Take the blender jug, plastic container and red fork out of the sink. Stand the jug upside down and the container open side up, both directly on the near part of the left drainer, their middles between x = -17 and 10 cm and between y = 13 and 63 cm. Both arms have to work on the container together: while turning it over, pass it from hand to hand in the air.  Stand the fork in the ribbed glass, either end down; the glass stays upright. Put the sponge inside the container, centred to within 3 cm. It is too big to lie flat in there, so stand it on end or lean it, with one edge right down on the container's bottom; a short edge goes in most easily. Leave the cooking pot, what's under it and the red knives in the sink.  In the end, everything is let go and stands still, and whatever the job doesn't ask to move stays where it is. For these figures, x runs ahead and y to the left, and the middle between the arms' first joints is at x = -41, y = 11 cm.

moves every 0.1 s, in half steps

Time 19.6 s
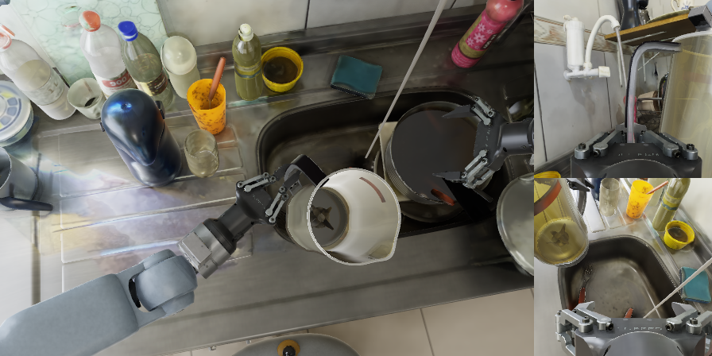C571 R569686325448581526521483596103e636602223 L513681316576496565565512425011e384650224

R497546492500480486500 L503478458505520507490
R495556489502472480500 L506474444507526509490
R495542489499480488500e494504532 L500480466505516507490
R493544489497480488500e494506534 L501486474504512504490
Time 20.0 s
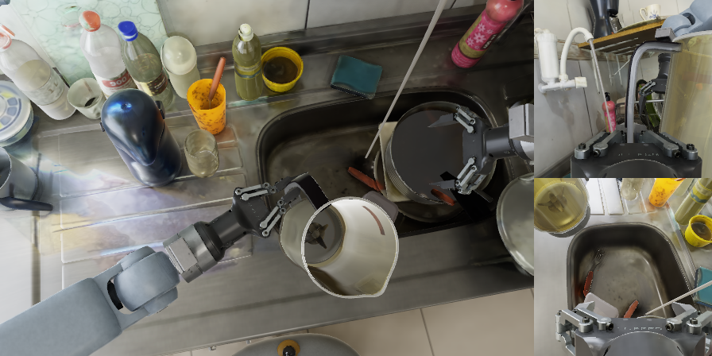C571 R568694324453586519503480598103e633601230 L514677308585497553553519417011e382648216

R495556489500472484500 L504486468503516506490
R492568485500466480500 L500490482528508519490
R494566485500468480500 L496496500551500530490
R491564487500468480500 L498502502568498538490
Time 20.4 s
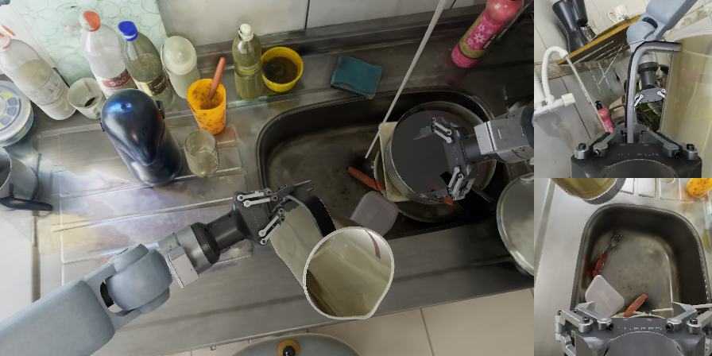C571 R567706322462592511478480595103e628600239 L514675304588499548542550424011e381647214

R492566485501466478500 L498500502579498545490e498506498
R492566485501466478500 L498500504581498548490e498508498
R492568483500466480500e472506551 L498498504583498546490
R492568481500466480500e472510551 L498498504583498546490
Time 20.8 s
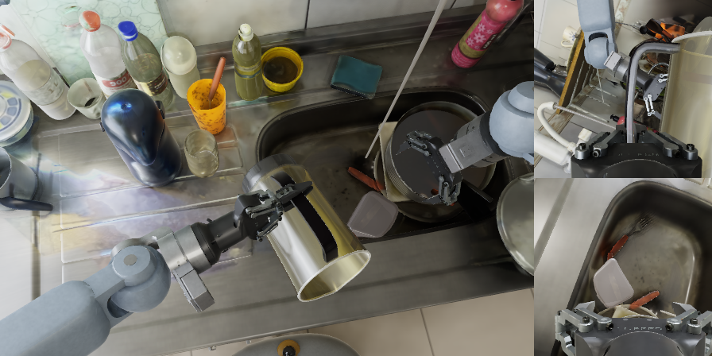C571 R567716320474596506455483588103e622599247 L514675304588501548518592465011e381648213

R488568481498466480500 L498500504583498546490
R488566481498466480500 L498498502583500546490
R490566483500466480500 L500496502583500546490
R492564481500468480500 L500496504583498546490
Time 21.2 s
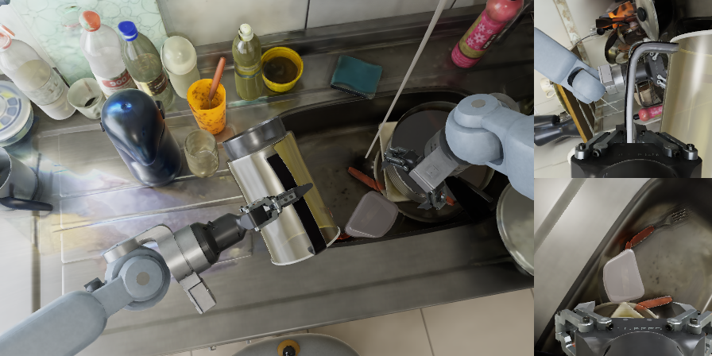C571 R565730318489599502431491572103e613599258 L514674305587502549479592534011e381647213

R490564481500468480500 L500496502585500546490
R492554481500474484500e469516541 L502496498574500539490
R494546483497478488500e478518532 L500496500563500533490
R497526488497488494500 L480502486538498520490
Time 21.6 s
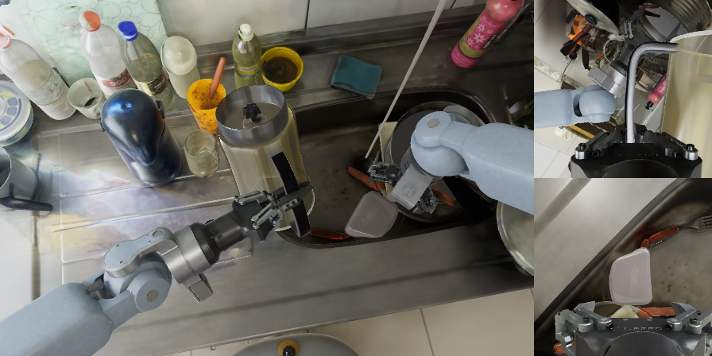C571 R564739316499600502419498559103e606601265 L513674304587502550457555572011e381646212

R499512492 L461504471519496508490
R500504496 L446510462513496506490
R500504496 L447508454513496508490
R500504496 L448504458511496505490
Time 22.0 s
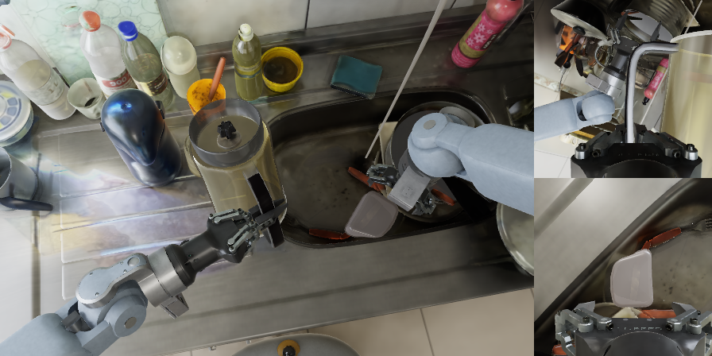C571 R564740316500600501419499558103e605601266 L503677297585503552452543576011e379652194

R500504496 L451504456513496506490
R500504498 L447506458515496506490
L445506455513496506490
L467502472508496503490
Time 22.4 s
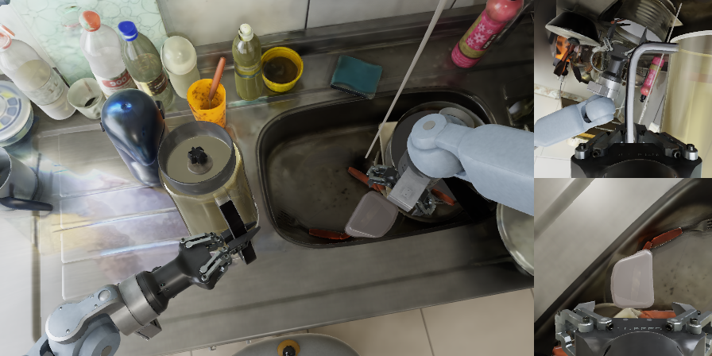C571 R564740315500600501419499558103e605602266 L493679289584503555448534578011e380660175

L467500472510496503490
L456504461513498506490
L442506459513496506490
L465502474508496503490
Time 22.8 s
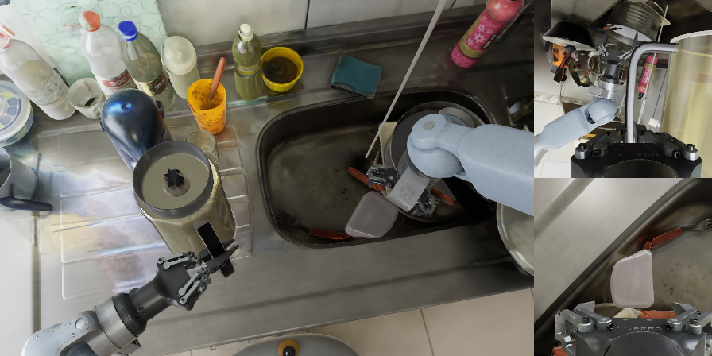C571 R564740315500600501419499558103e605602266 L483681281582503557444524579011e387667156

L462504478508496503490
L454508464511496505490
L440512463513494506490
L464504480508496501490
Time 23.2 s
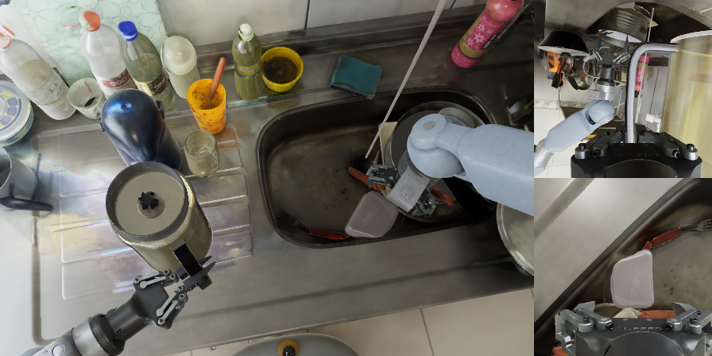C571 R564740315500600501419499558103e605602266 L474683275580503560441516579011e395671143

L459506487506496501490
L446512484508496503490
L431518484506492503490
L431520490504492500490
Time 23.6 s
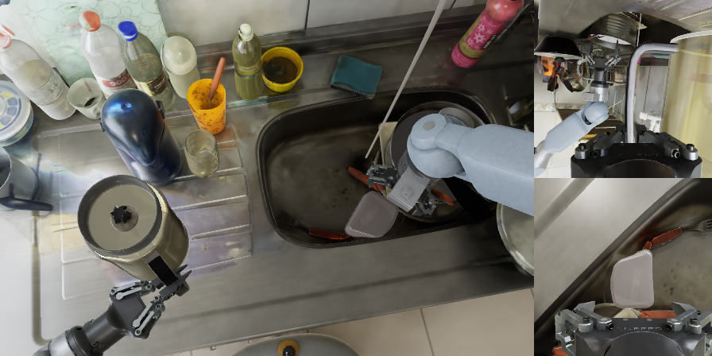C571 R564740315500600501419499558103e605602266 L463686272578502562438511578011e400671137

L430522496502492498490
L428526500502492498490
L456516499
L456516501500494498490
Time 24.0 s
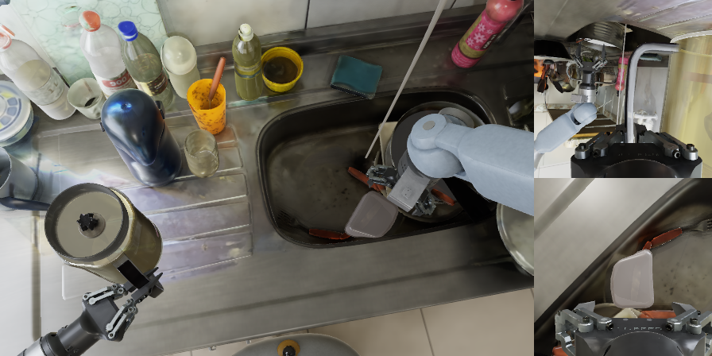C571 R564740315500600501419499558103e605602266 L452690272575502566435511575011e402672135

L446518498500494498490
L427524502500492498490
L454516501
L456516501500496498490
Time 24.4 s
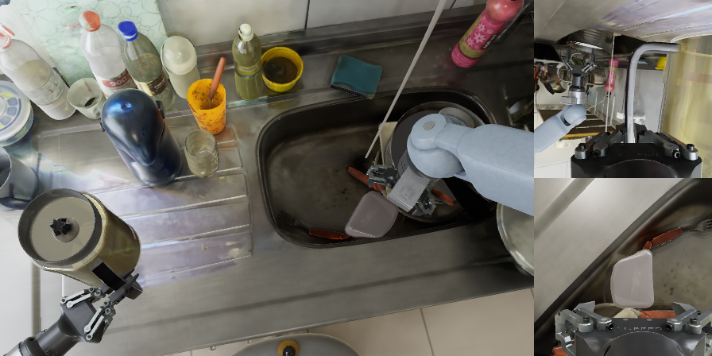C571 R564740315500600501419499558103e605602266 L441694272573502569432511572011e402671135

L446518500502496498490
L429524502502492500490
L458514501
L466516500500496498490
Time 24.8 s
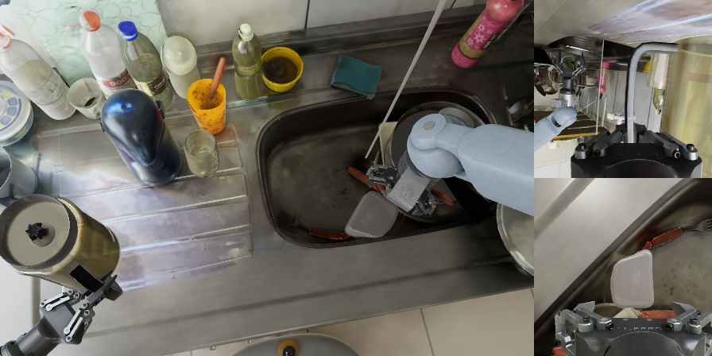C571 R564740315500600501419499558103e605602266 L431698272570503571429511569011e401671135

L466522500502496498490
L458526501
L476514501
L486514502
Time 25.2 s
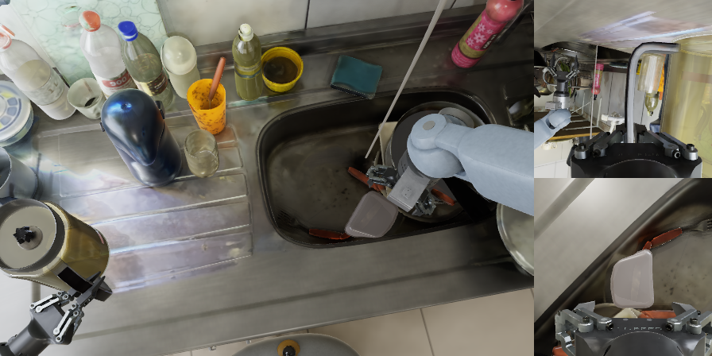C571 R564740315500600501419499558103e605602266 L424703272569502573427511568011e399672137

L492516499
L492518499500498498490
L494514499
L498508502
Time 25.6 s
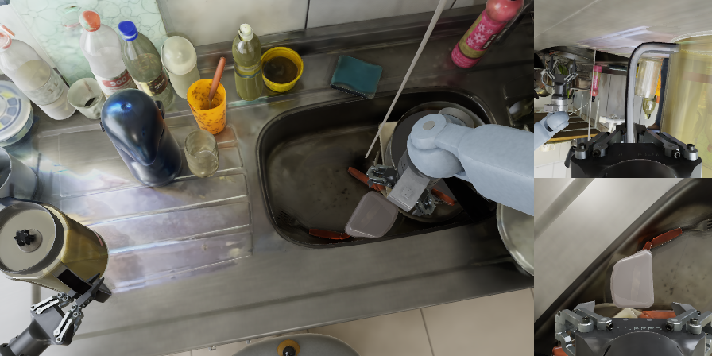C571 R564740315500600501419499558103e605602266 L422707272568502573427511567011e399672138

L500506502
L502506500
L502506500
L502506500
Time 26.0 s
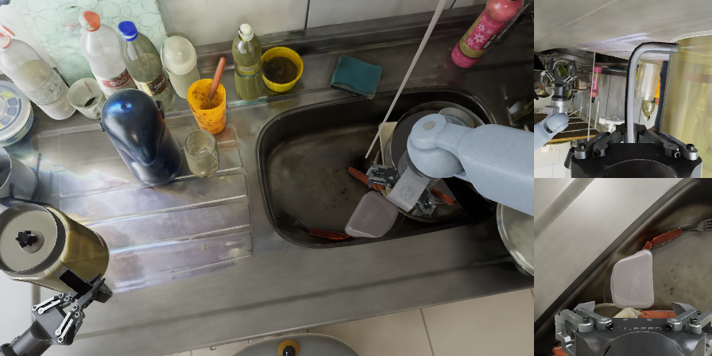C571 R564740315500600501419499558103e605602266 L422709272568502573427511567011e398672139

L502506502
L502506502
hold
hold
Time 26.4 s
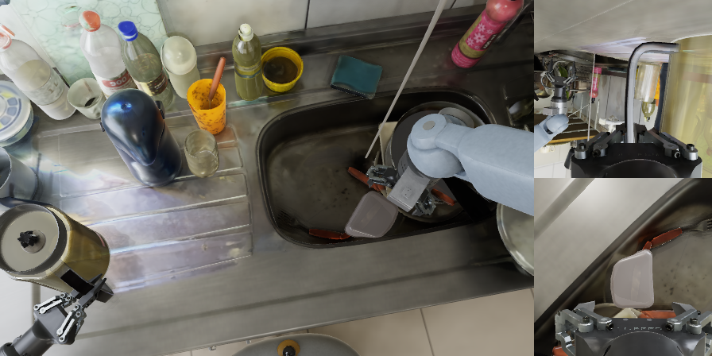C571 R564740315500600501419499558103e605602266 L422710272568502573427511567011e397672140

hold
hold
hold
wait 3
R500518500 L500500498500500500518
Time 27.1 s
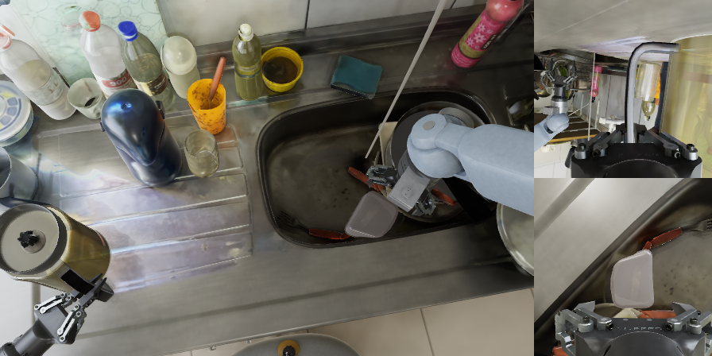C571 R564741316500600501419499558103e605602267 L422710272568501573427511567012e397672140

R498538498502498500500 L500500498500500500518
R498560496500496500500 L498502496500500500515
R497570494498494500500 L497504494
R500548496 L495504493
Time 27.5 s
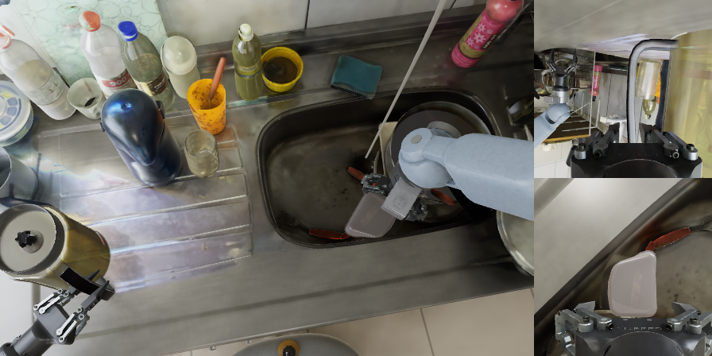C571 R563752315500600501417499555103e603607273 L422709272568501573427510568028e398672140

R498546500e501534522 L486504484
R498556504502498500500e501542528 L477504475
R498548496 L478506479
R498540500498498500500 L475506475
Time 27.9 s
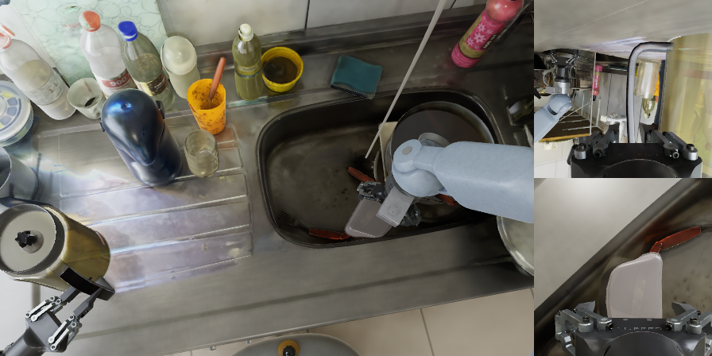C571 R563761315500600501416499554103e603614277 L419709268568501573427510568028e399672138

R497538506 L471506469
R500538500 L467508470
R500530502 L474506477
R500526502 L478504479
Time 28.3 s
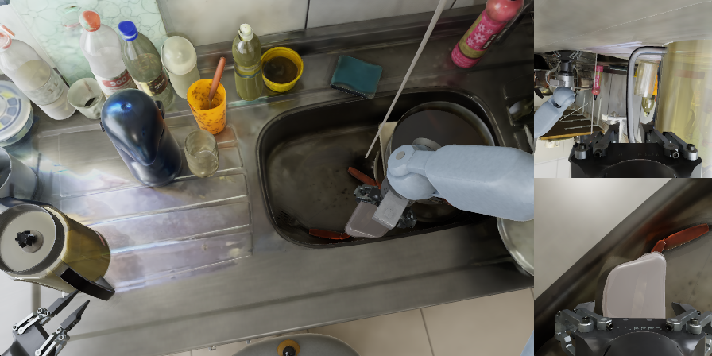C571 R563768315500600501416500554103e601618281 L414709263568501573427510568028e400672136

R500520504 L482504482
R500516502e507516505 L485506486
R500510504e508512503 L491506491
R502508500 L495504493
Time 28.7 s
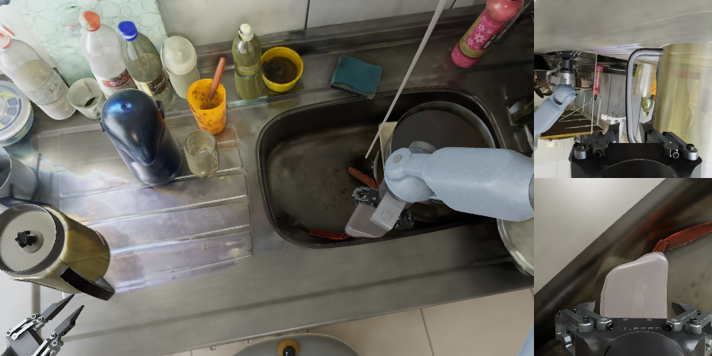C571 R563771315500600501415500553103e601621282 L412709261568501573427510568028e401671136

R502508502 L496504496e496488502
R500510502 L498504496e496488502
R500510504 L500506498
R500510504
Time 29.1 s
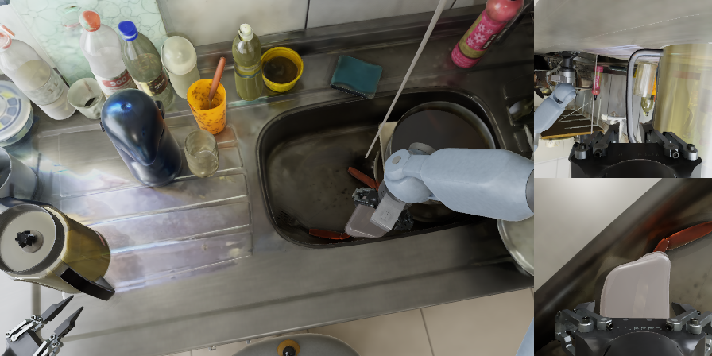C571 R563773315500600501416500554103e601622283 L412709261568501573427511568028e400670136

R500506504
hold
hold
hold
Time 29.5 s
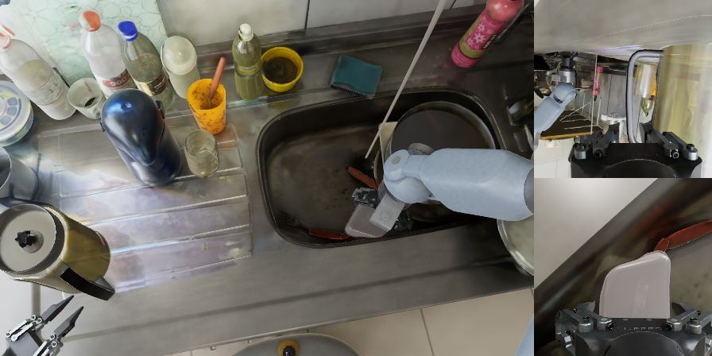C571 R563774315500600501416500554103e601623283 L412710261568501573427511568028e400670136

hold
hold
hold
R500500500502500500460
R500500500502500500460
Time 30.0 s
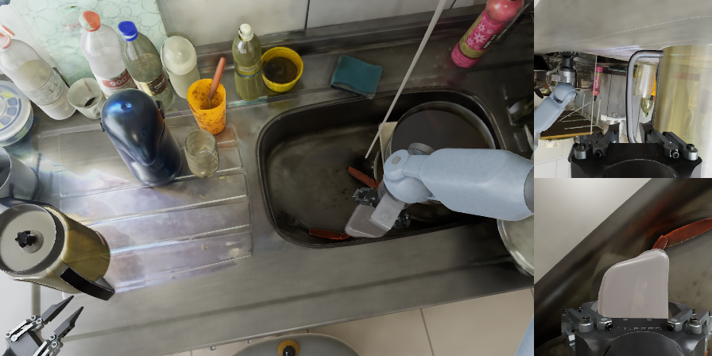C571 R563774316500600502416499554092e601623283 L412710261568501573427511567028e400670136

R500500496498500502460
R500500496498500502460
R502500496500500500460
R502500496500500500460
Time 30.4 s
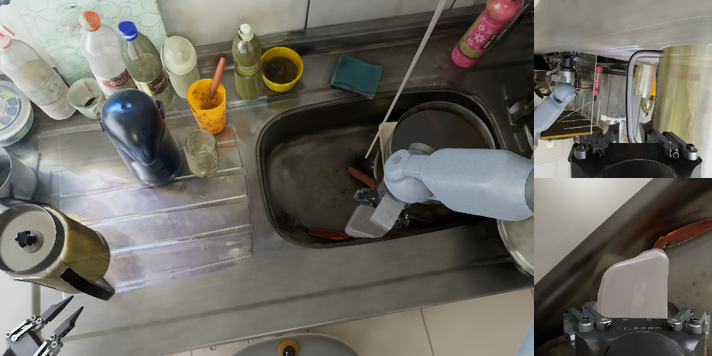C571 R563773316499600502416499554091e601623283 L412710261568501573427511567028e400670136

hold
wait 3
R500482498
R500464498
R500440502
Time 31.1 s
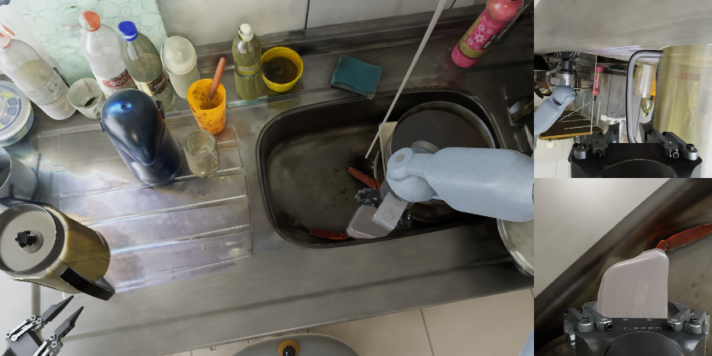C571 R563769314499600500415499553091e603620281 L412710261568501573427511567028e400670136

R497428506500502504490
R497446508
R499446510499504506490
R497434506495504511490
